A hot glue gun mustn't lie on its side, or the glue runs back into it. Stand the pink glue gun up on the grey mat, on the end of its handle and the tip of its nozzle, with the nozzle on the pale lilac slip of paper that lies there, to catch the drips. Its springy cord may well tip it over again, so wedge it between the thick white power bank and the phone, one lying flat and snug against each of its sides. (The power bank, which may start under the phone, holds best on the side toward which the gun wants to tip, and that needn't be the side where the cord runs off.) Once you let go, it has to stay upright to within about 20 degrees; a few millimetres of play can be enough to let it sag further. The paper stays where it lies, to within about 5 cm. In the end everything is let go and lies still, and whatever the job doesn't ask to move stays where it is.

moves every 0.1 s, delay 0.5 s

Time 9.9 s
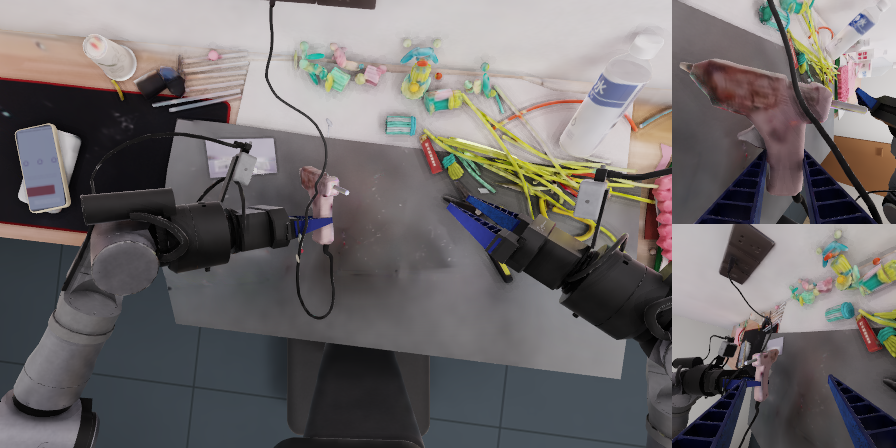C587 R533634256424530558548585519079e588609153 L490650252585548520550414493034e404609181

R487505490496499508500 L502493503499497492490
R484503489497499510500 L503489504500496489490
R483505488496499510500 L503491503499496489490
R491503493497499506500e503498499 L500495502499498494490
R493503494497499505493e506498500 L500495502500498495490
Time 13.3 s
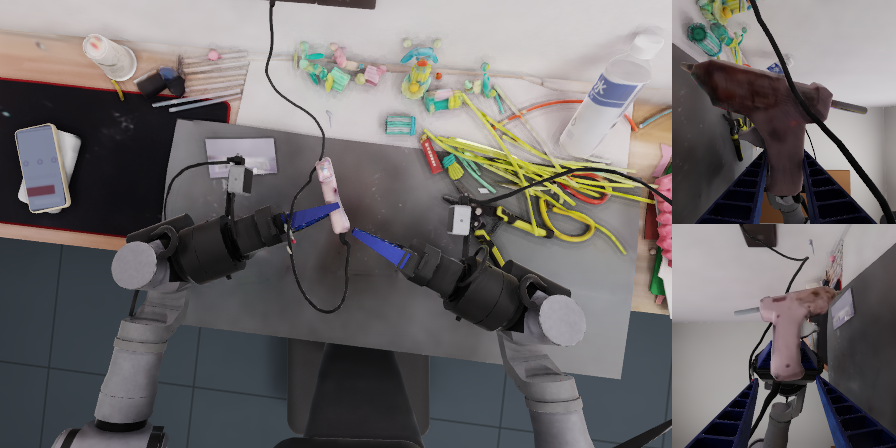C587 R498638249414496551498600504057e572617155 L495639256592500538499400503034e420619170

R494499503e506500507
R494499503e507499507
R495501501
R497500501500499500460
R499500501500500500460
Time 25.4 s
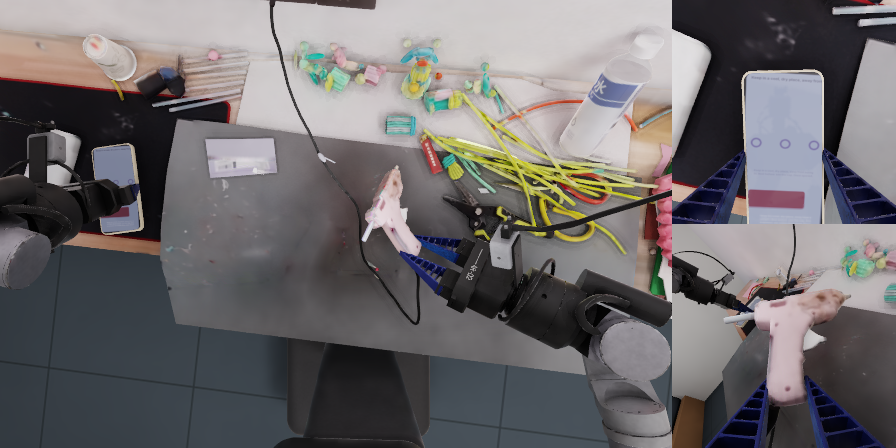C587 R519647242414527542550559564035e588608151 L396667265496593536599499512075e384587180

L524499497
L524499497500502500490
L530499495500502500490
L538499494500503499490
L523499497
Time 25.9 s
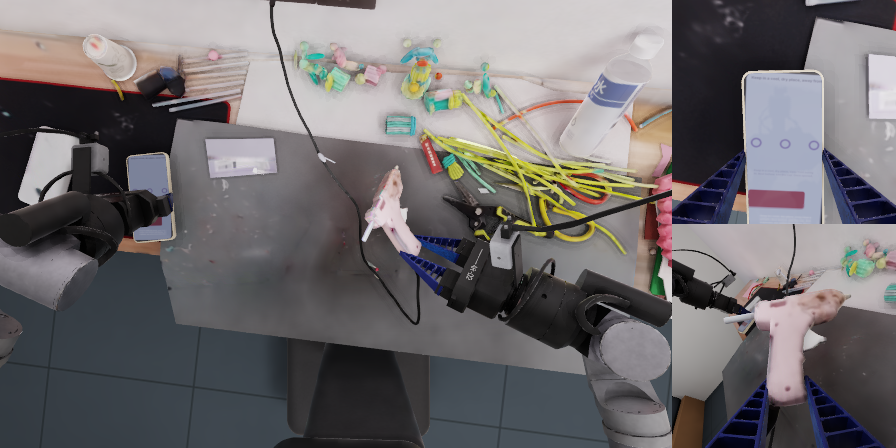C587 R519647242414527542550559564035e588608151 L411668261497593536600500509075e386591180

L524499497501502500490e511513502
L530499496501502500490
L539500493
L523499497500502500490
L524499497
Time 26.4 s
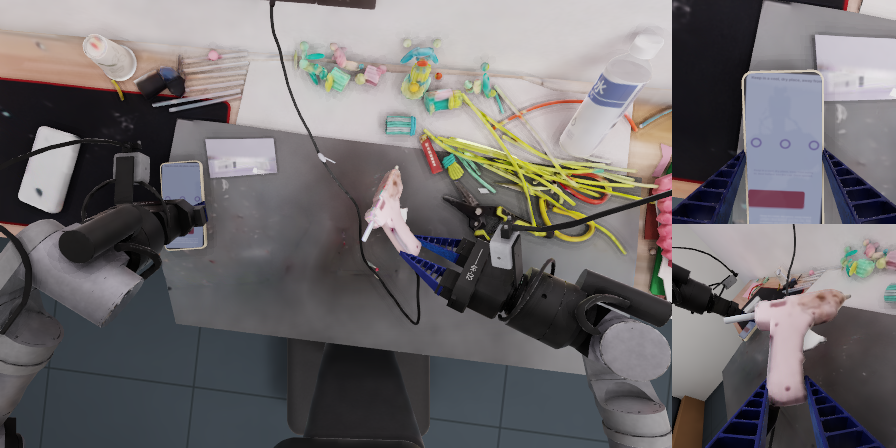C587 R519647242414527542550559564035e588608151 L425668258499594535600499505075e390596182

L530499496500502500490
L537499493500503499490
L523499497
L520501498
L519502497501501500490
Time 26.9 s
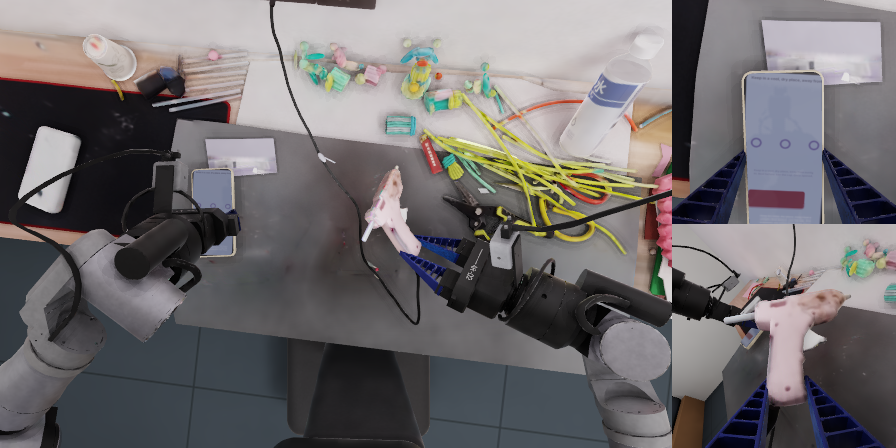C587 R519647242414527542550559564035e588608151 L438669255499594535600500504075e396602184

L520503496
L515502498
L511501499500501500490
L505504500
L501506501
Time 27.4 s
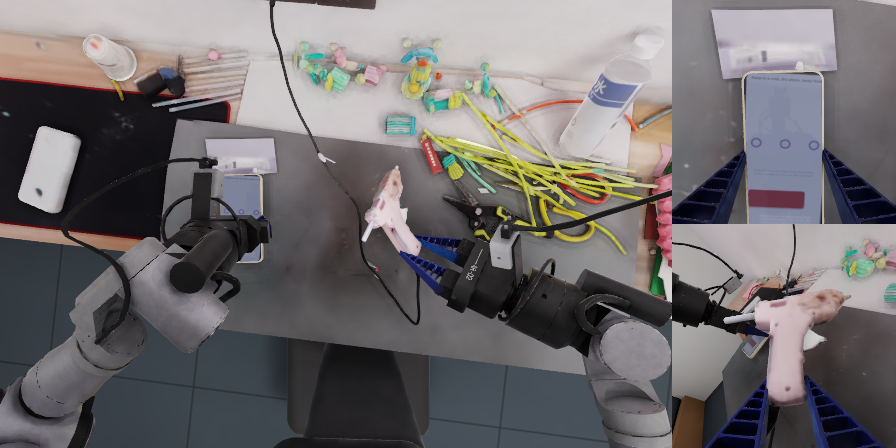C587 R519647242414527542550559564035e588608151 L452670251501594535600499500075e403607187

L500507501
L500507501e498498501
L500506501e498498502
L499506501
L500504501
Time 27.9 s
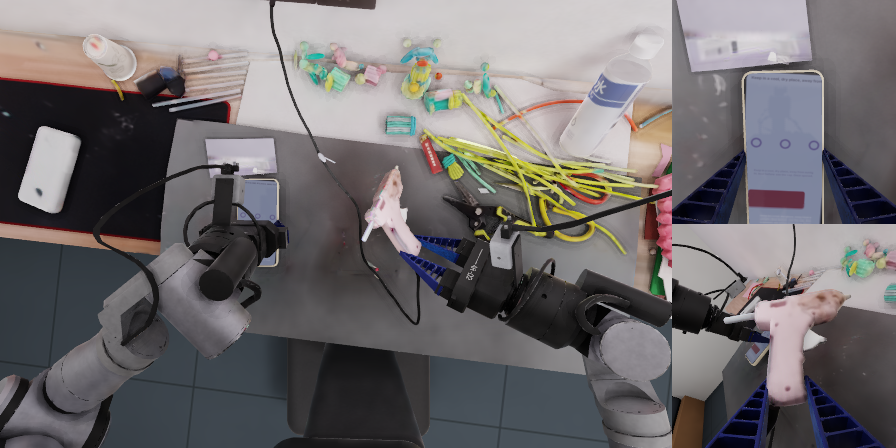C587 R519647242414527542550559564035e588608151 L456672251501594535600499499075e406609188

L499502500500500500518
L499502500500500500518
L499501500500500500515
hold
hold
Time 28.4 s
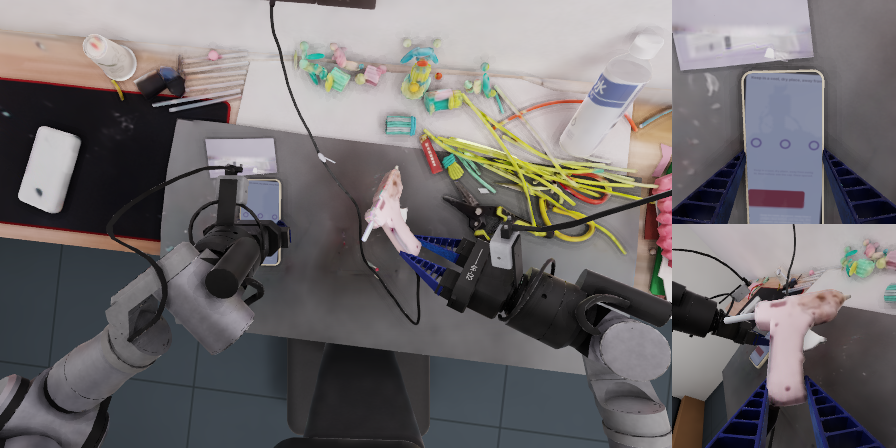C587 R519647242414527542550559564035e588608151 L456675251502594535600499499075e406609188

hold
hold
hold
hold
hold
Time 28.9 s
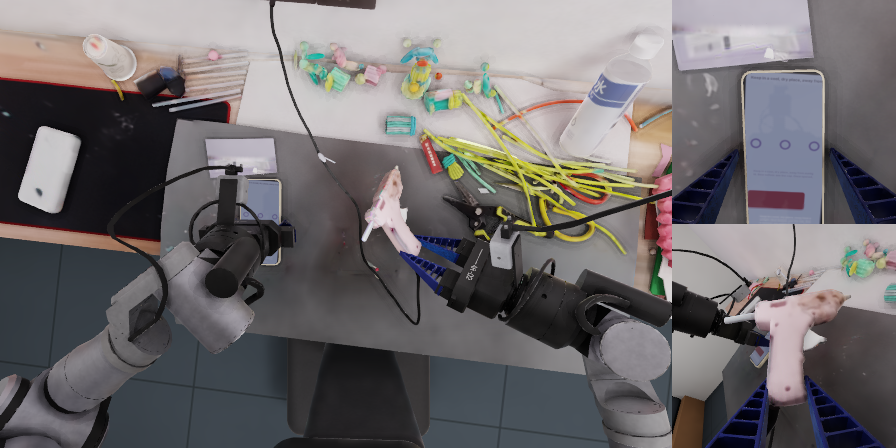C587 R519647242414527542550559564035e588608151 L456675251502594535600499499091e405608188

hold
L499483500
L498466500
L487468507
L474480508502501500500
L478489505
L479494504502501500500
L472497506
L466497506501501501500e479480489
L466497507502501501500e480480489
L466497507
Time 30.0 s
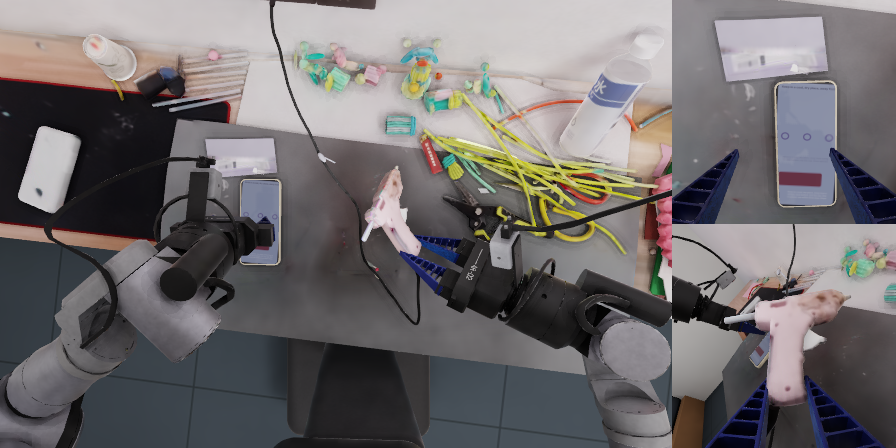C587 R519647242414527542550559564035e588608151 L448664252501593536600500498092e398603187

L467498506501501500500
L466497506502501500505
L465497506502501501505
L466498506
L466498506501501500500
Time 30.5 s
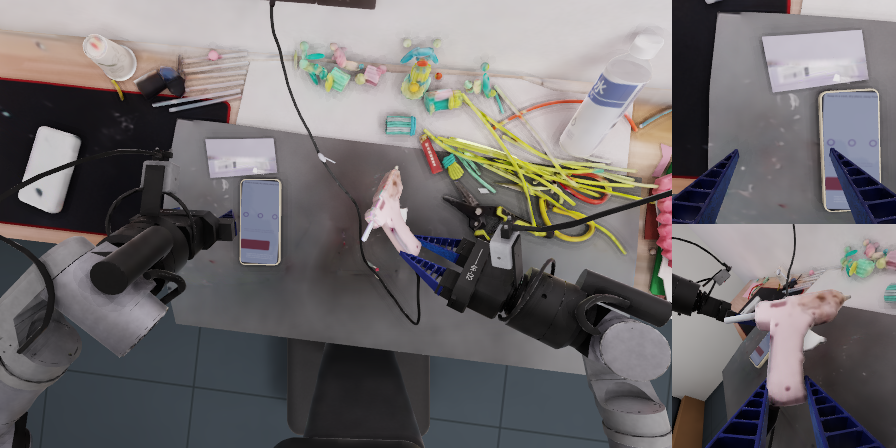C587 R519647242414527542550559564035e588608151 L432662256501593538600500495092e389594182

L465497506502501500500
L465497506
L466498506501500501500e496492494
L465497507502501501500e497493495
L466497507
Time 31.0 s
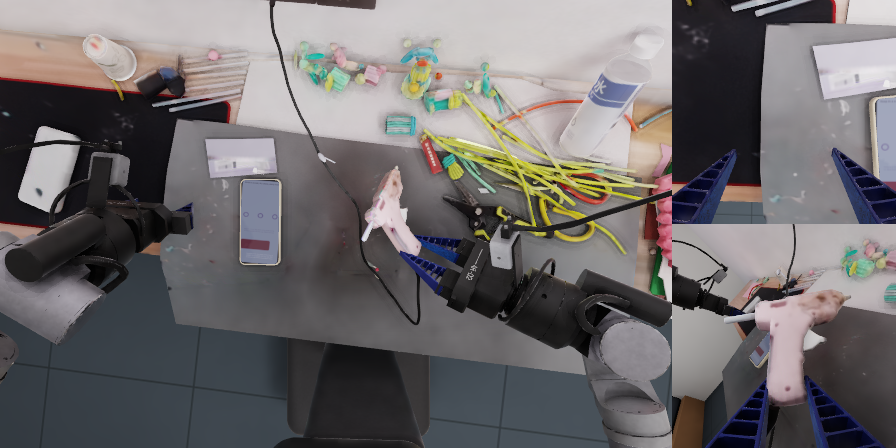C587 R519647242414527542550559564035e588608151 L414661259503591540600501492096e382585177

L465497507501500501500
L465498507502501501500
L466498506
L465498505501500500505
L465496507502501500505
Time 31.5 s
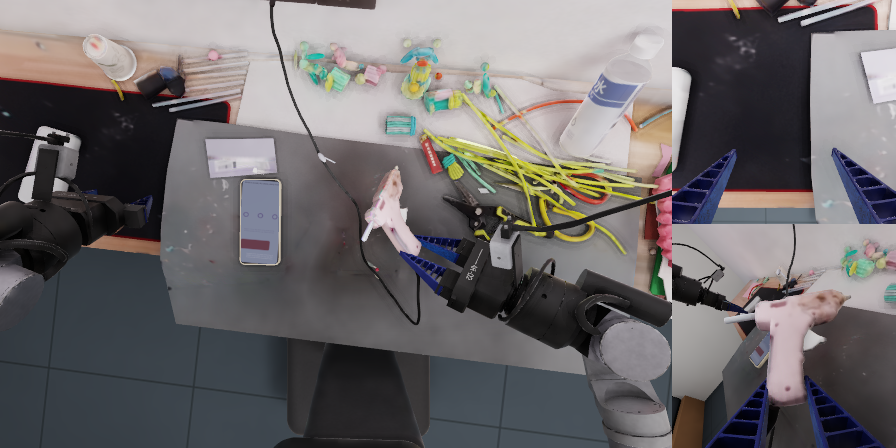C587 R519647242414527542550559564035e588608151 L396660263503590543599502489096e379579174

L465496508
L465497508502500501500
L465496508
L469497507502500500500
L482498505
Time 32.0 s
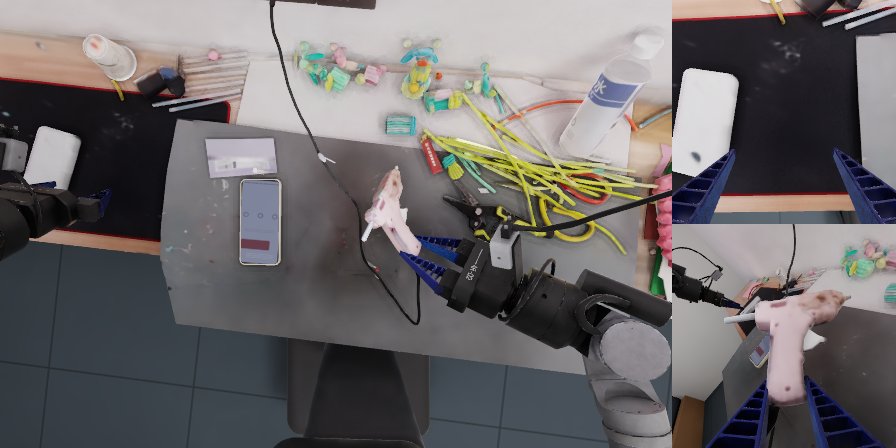C587 R519647242414527542550559564035e588608151 L378659266503589545599503486100e378575175

L486500504
L486499505501501499500
L486499504
L490500503
L493499503
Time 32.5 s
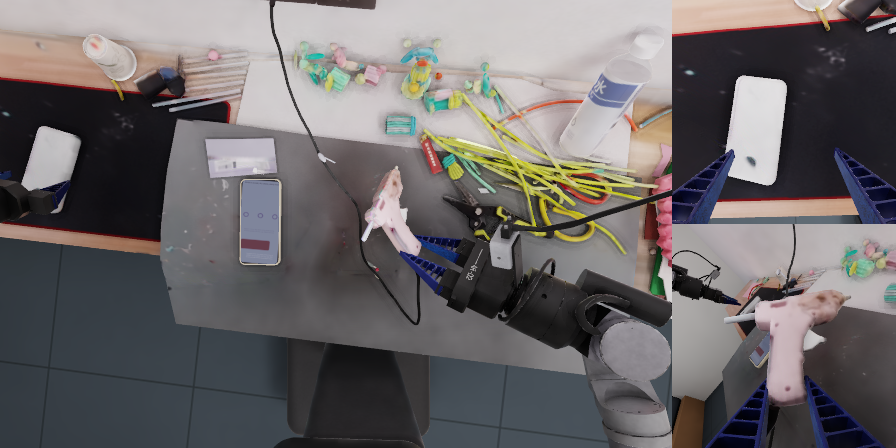C587 R519647242414527542550559564035e588608151 L362658269502588547599505485100e378575178

L495500503501500500500
L495500503
L495500503
L496499503
L497500502
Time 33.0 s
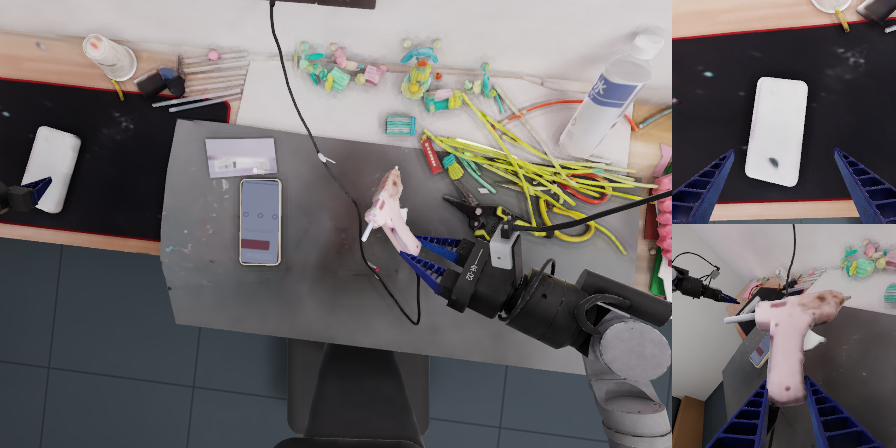C587 R519647242414527542550559564035e588608151 L355657271503588548599505484100e379577182

L499500502
L502501502
L503501502
L503501501
L503501501
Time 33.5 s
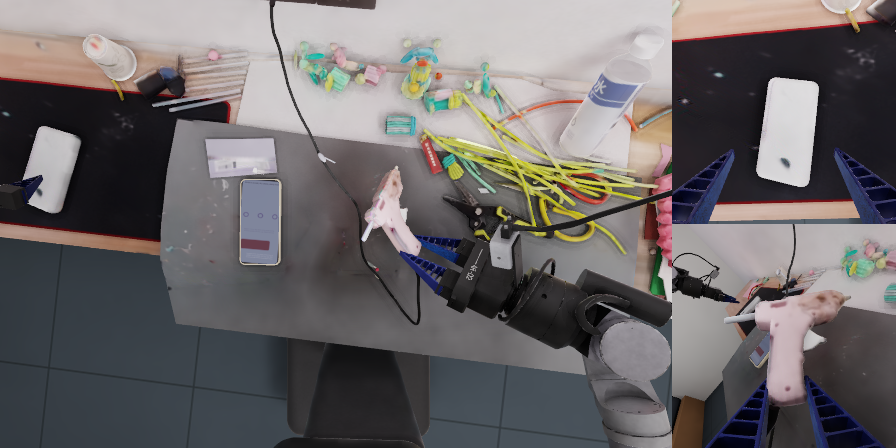C587 R519647242414527542550559564035e588608151 L351657272502588548599506484100e379577183

L503501501
L503501501
hold
hold
hold
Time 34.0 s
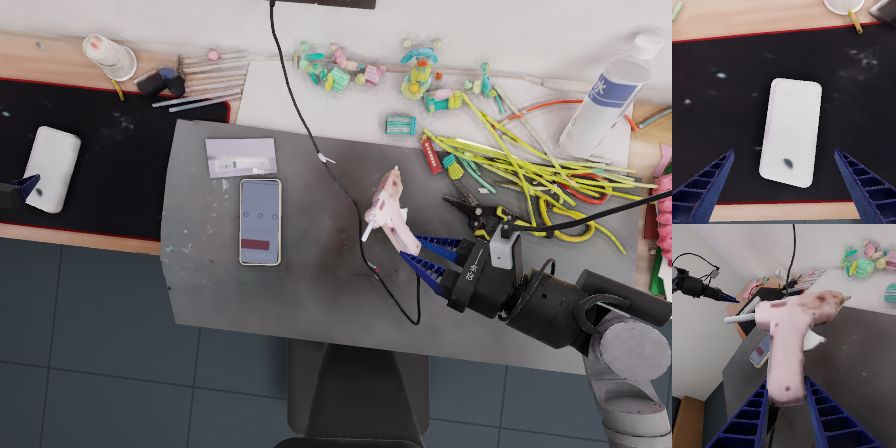C587 R519647242414527542550559564035e588608151 L351657272502588548599506484100e380577184

hold
L501514505
L502527509
L501527508
L499521506
L498518504
L499515502
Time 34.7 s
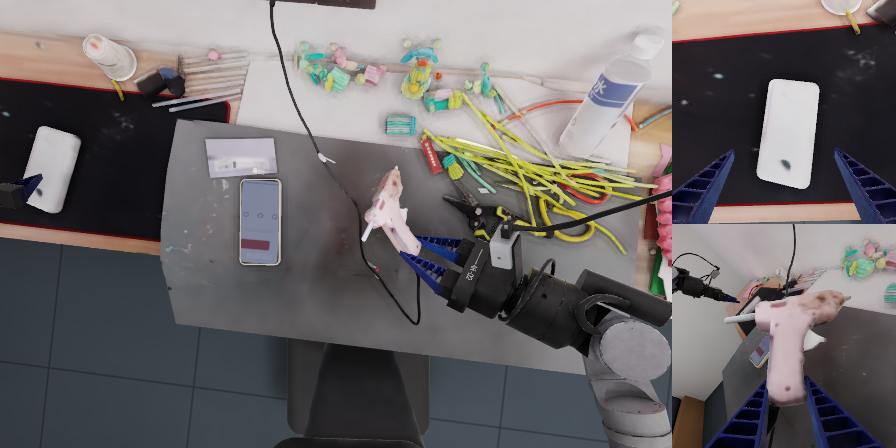C587 R519647242414527542550559564035e588608151 L352659273503587548599505484100e381579186

L498510502
L498509501
L498508500
L498508499
L498507500
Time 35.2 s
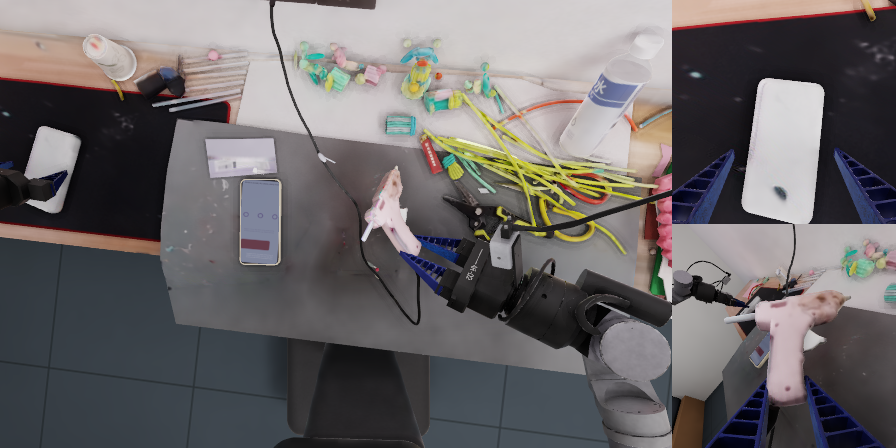C587 R519647242414527542550559564035e588608151 L353671276503588548599505484100e386585192

L499506500
L499506501
L499505500
L499502500501500500460
L498500500501500500460
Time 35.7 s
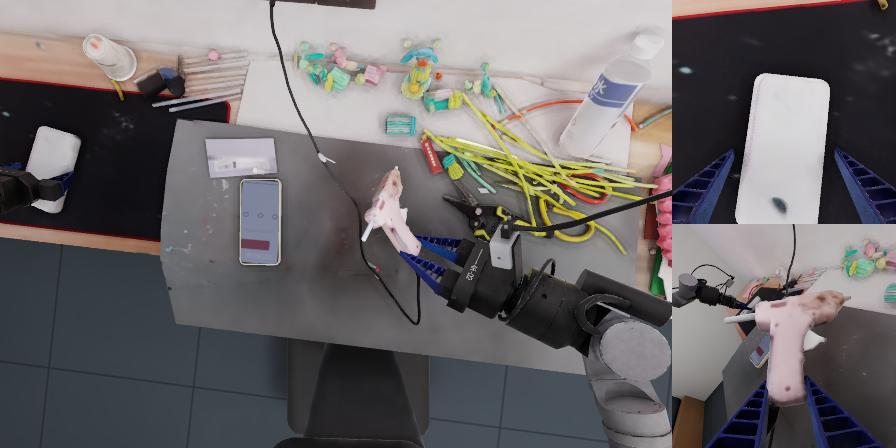C587 R519647242414527542550559564035e588608151 L353675276503588548599505484100e388587195

L498500500500500500460
L499500499500500500460
L499500499500500501460
L499500499500500501460
hold
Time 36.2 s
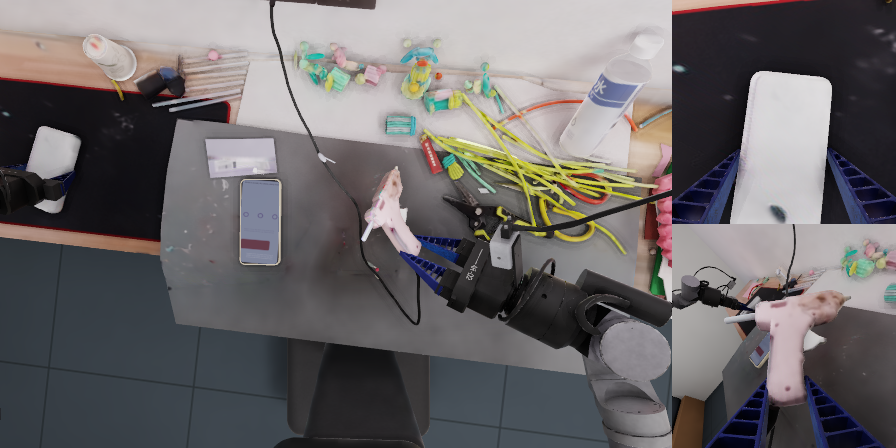C587 R519647242414527542550559564035e588608151 L353677276503587549599505484079e389588197

hold
hold
hold
L502485498
L505471496
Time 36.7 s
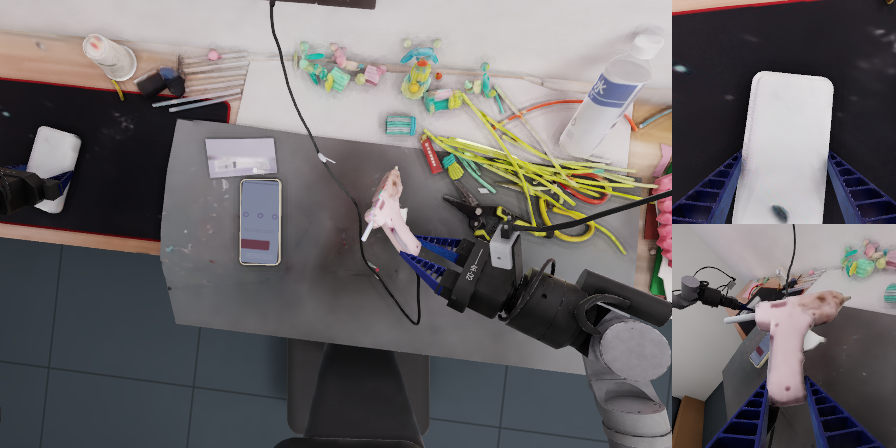C587 R519647242414527542550559564035e588608151 L353677276503587549599506484079e388587195

L519475497501500500490
L532487496501498500490
L534495494
L533494495501499500490
L534496495501497500490
L537497494501498500490
L525496498
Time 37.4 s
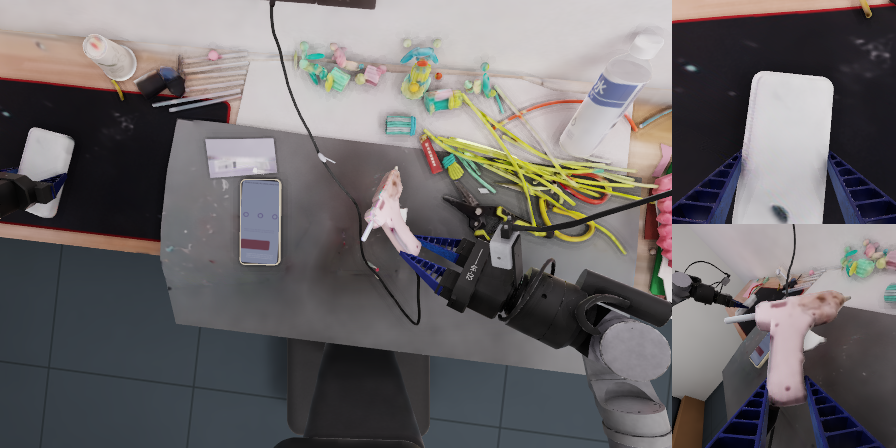C587 R519647242414527542550559564035e588608151 L359670272501588548599505488079e383584185

L525496498502499500490
L530496495501497500490
L539497493501498499490
L525496498e505509492
L525497498501499499490e506511493
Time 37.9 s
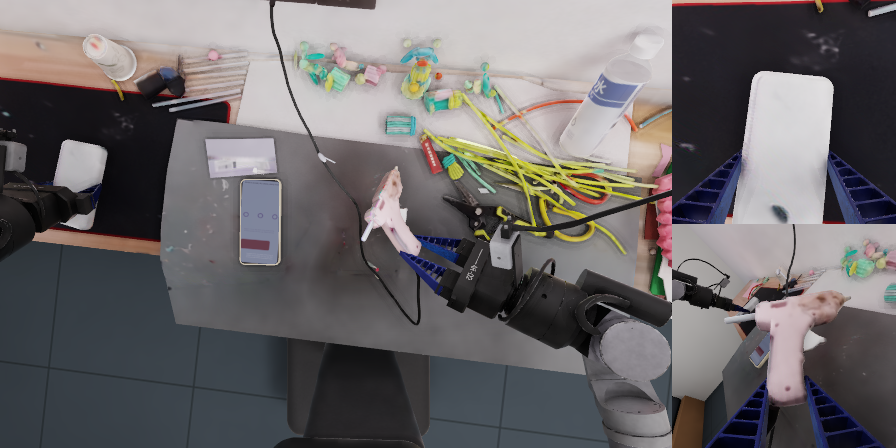C587 R519647242414527542550559564035e588608151 L375669268499588547600505492079e381583175

L530496496501497500490
L539496494502497499490
L526497497
L525497497501498499490
L530496495501496500490
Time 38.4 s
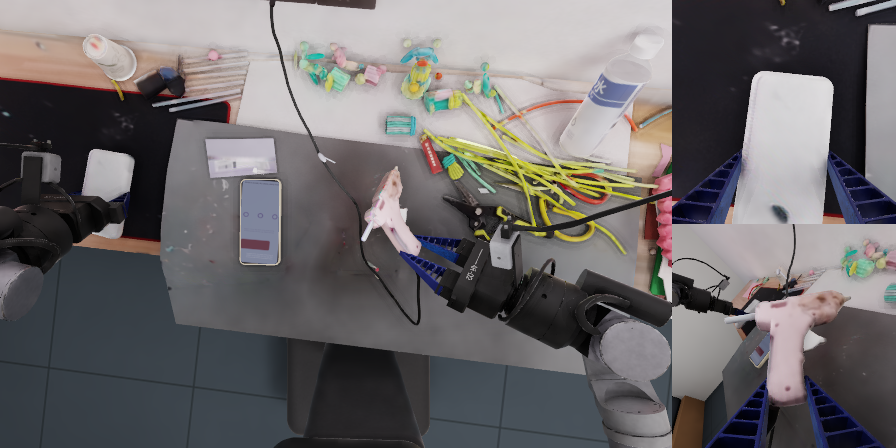C587 R519647242414527542550559564035e588608151 L387669263495588547600507497079e382585170

L540497494501498498490
L526496498
L525496498501498499490
L530496496501496500490
L539497494501498499490
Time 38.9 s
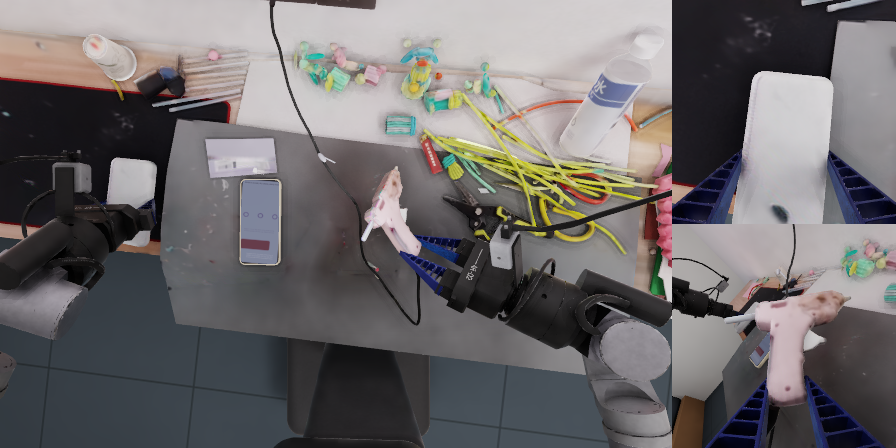C587 R519647242414527542550559564035e588608151 L402669259492588547600507504079e386592168

L525496498
L522498499502499499490e513514499
L520499499502497500490e515515499
L523501496
L517499499501499499490
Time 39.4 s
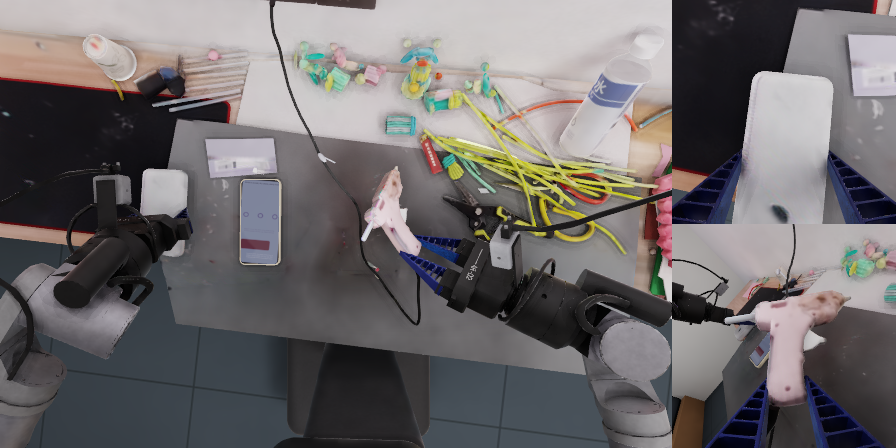C587 R519647242414527542550559564035e588608151 L417669254490588547599507509079e392599167

L512498501
L506501503
L502504503
L502505502
L502505502
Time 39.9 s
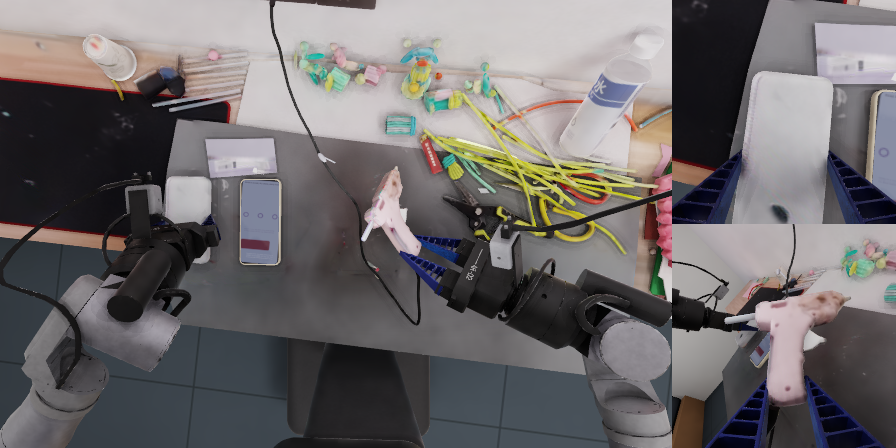C587 R519647242414527542550559564035e588608151 L426670251489588547599506511079e397605167

L502505503
L501505503
L501503502
L501502500
L501502499
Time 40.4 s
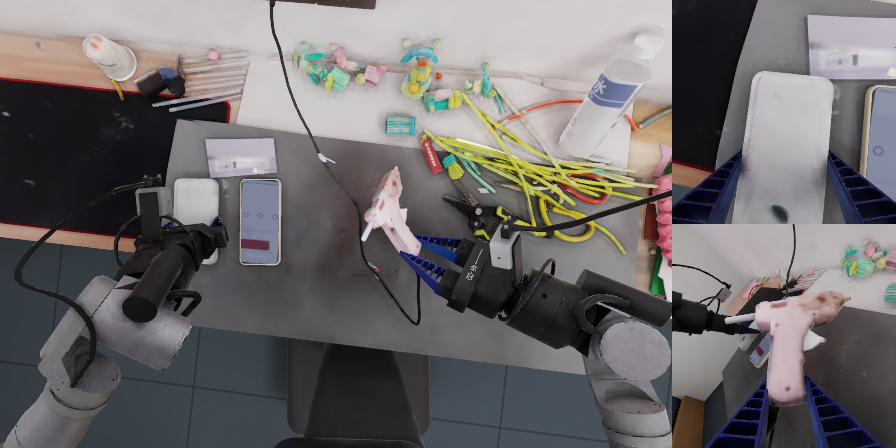C587 R519647242414527542550559564035e588608151 L427672251489588547599506511079e399606167

L501502499
L501502499
L501502499
L501502499
L501502499
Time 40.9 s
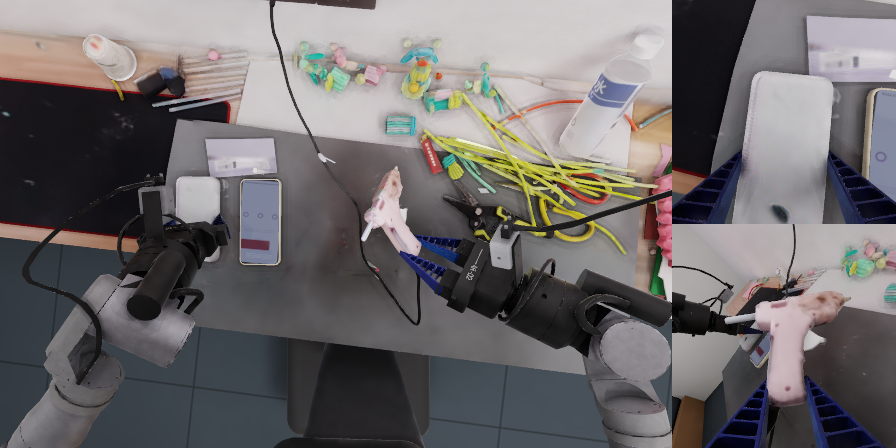C587 R519647242414527542550559564035e588608151 L427673252489587548599506511079e399606167

L501502499
L501502499
L501502499
L501502499
L501502499
L501502499
L501502499
L501502499
L501502499
L501502499
L501502499
L501494499500499500519
L501486499500499500519
L504472501500500498516
L505464502
L504470505501500498500
L515476503500500493496
Re494503498 L523476502499499489500
Re494503498 L520479503499499491500
L522481503499500490495
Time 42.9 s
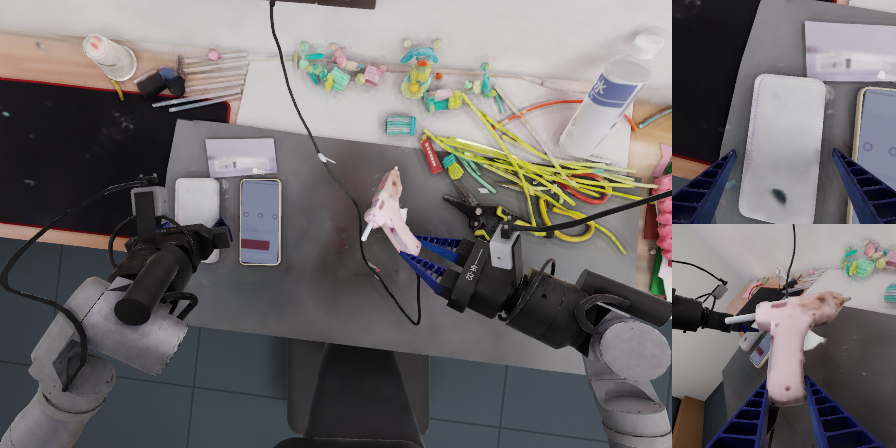C587 R519647242414527542550559564035e588608151 L428664251490588546599505512097e398605168

L529480502498500486495
L525481503499499488500
L524481504499499489494e497496514
L530480502498500487494e495494516
L524481503499500489500
